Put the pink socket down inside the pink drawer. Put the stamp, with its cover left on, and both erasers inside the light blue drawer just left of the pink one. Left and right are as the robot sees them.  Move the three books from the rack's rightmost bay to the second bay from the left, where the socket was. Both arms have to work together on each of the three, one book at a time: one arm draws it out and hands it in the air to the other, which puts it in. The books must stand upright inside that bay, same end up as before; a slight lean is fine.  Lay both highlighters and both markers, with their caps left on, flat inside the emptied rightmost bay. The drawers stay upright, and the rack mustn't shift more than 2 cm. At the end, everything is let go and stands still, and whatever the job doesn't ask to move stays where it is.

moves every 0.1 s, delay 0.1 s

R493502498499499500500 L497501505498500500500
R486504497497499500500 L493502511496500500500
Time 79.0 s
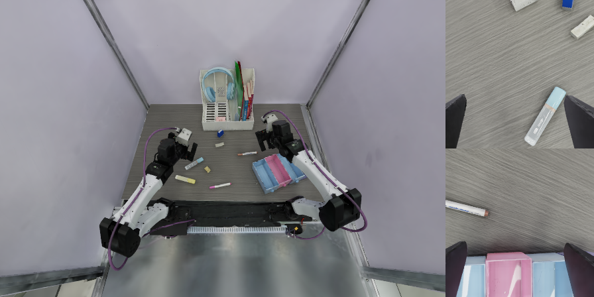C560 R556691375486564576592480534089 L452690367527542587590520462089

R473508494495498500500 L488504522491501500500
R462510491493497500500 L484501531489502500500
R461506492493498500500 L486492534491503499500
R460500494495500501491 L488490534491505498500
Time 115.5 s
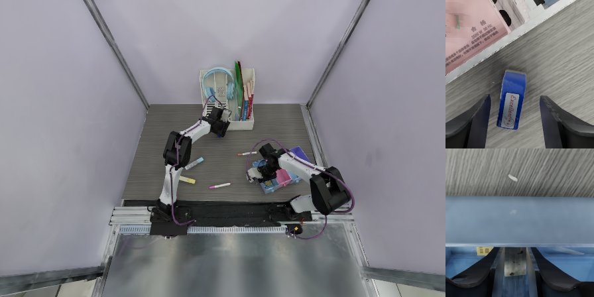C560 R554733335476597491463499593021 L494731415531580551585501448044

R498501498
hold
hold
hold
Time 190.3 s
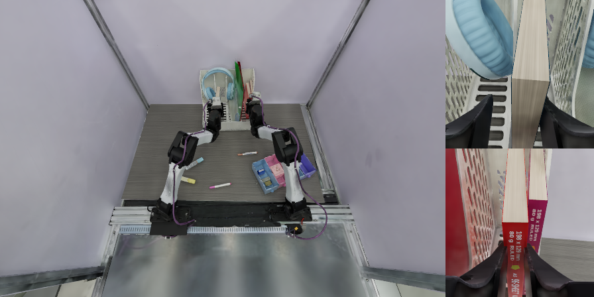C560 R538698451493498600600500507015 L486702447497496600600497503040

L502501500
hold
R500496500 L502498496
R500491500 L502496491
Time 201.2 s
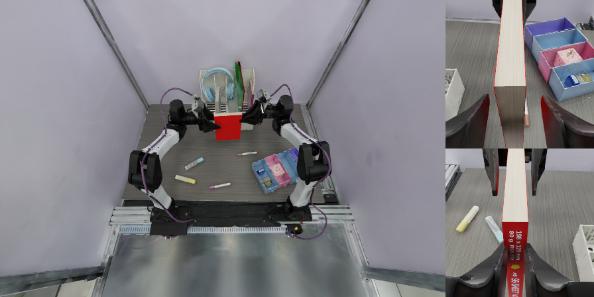C560 R518663385400499494494502600016 L495666384600501505505497400040

L500500500500500500467
L500500498500501500486
L500500498500501500486
L500500498500501500486
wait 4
R500500500501500500531
R500501500501500500531
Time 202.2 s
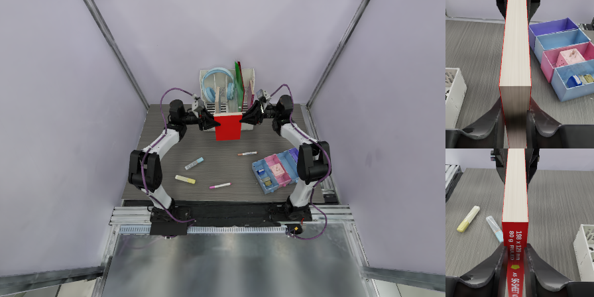C560 R518663385400499494494503600016 L495667384600501507507497400015

R500500500501500500528
hold
R500502499 L500497499
R500502498 L500497499
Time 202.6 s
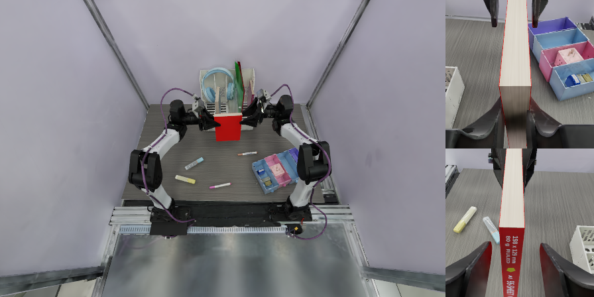C560 R518663385400498495495501600045 L495667384600501506506496400015

R500502498 L500497499
R500502498 L500497500
R500502498 L500498500
R505503499 L500498500
R510503499498500500500 L500498500
R522503500498504500500 L500498500
R532504501498508500500 L500498500
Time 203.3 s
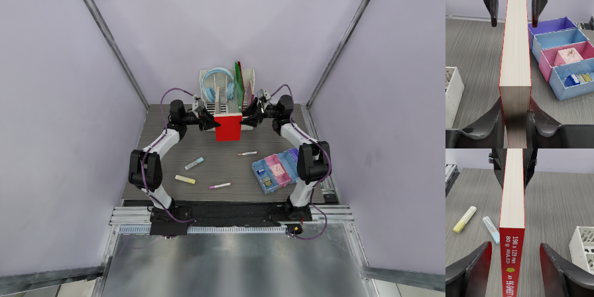C560 R518663385400498494494500600045 L495667384600501506506496400015

R539507502497514500500 L500498500
R540507502497518500500 L500498500
R532511506497522500500 L500498501501498499490
R526516513497525500500 L500497502501495499490
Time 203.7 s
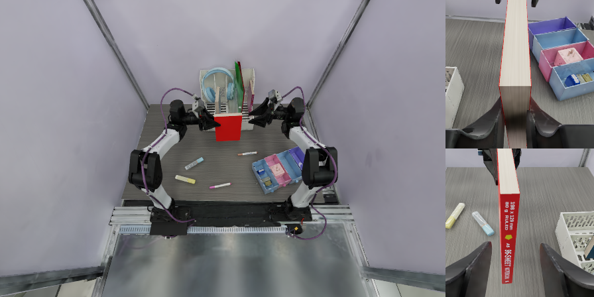C560 R528661386400498506506499600045 L495667384600501506506496400015

R518525523496528500500 L501497504501489499490
R513533532495529501500 L501497506500483499490
R511538538494531501500 L501496508500477499490
R510539539495531501500 L501490511502473499490
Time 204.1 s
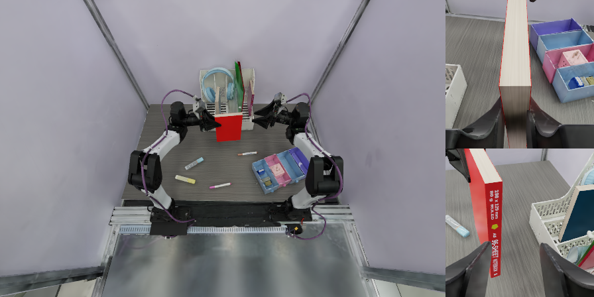C560 R534662388404497528528497596045 L496668384600501510510495401015

R507536538496531500495 L499488514503471499490
R507534537498531500495 L498488517503469499490
R508531538499531500494 L496491519502468499490
R509532539500532500500 L495493520501467499490
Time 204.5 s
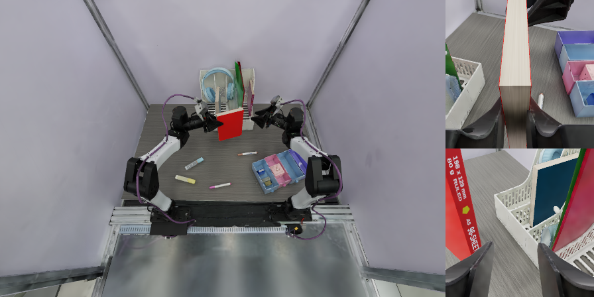C560 R536671399417499556556501583041 L498666386594501533533496406015

R510532541500532500500 L493494520501466499490
R510534541500532500500 L491494519501466499490
R512535541500532500495 L490492519502465499490
R513532539500532501495 L488490519502465498490
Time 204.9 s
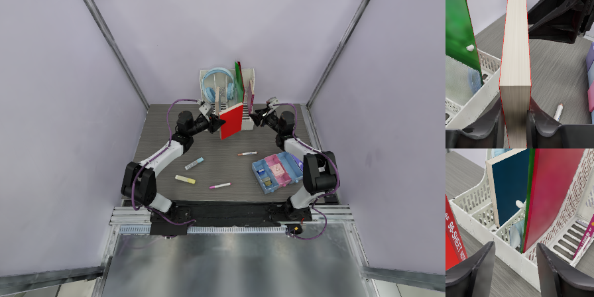C560 R536677409435499576576501565038 L500666389583502556556496417015

R513529539501532501495 L487488519503465498490
R513525539502532501500 L485486519504465498490
R512517540503532500500 L483485518504464498490
R512509542505532501500 L483482518505464497490
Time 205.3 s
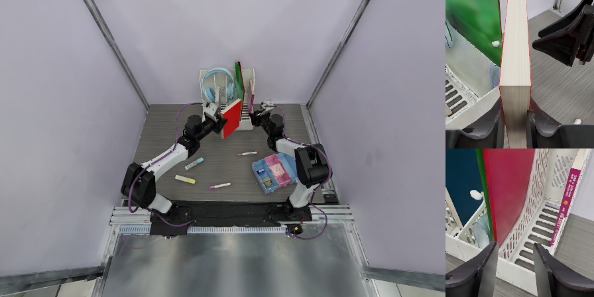C560 R538688418459504591591501541033 L502667392566505575576497435015

R512502542506531501500 L483480519505464497490
R512502541506530501500 L484478520506465497490
R511503541504524501500 L485476523506464496490
R510503541504519501500 L486476522506464496490
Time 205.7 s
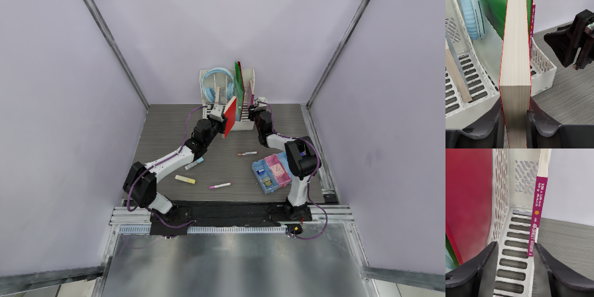C560 R539689429481502598598499519033 L501668393546505589589499454015

R507504539502512501500 L486476521506465496490
R505508537500508500500 L485476520506466496490
R503513529498504500500 L484477526506470496490
R504516522498503499500 L484479530506475497490
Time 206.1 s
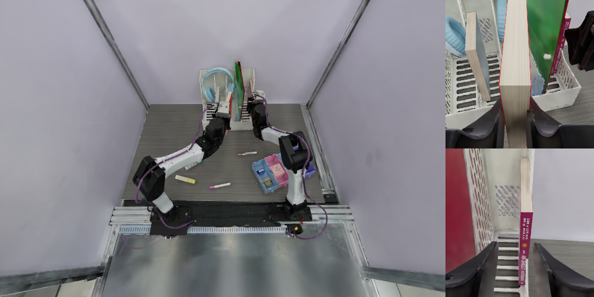C560 R540685442496496600600500504033 L502666398518503598598500482015

R504519513497502499500 L485482525505481497490
R505519509 L487484523504487498490
R504517507 L488484521504491498490
R504515506 L489483522504493498490
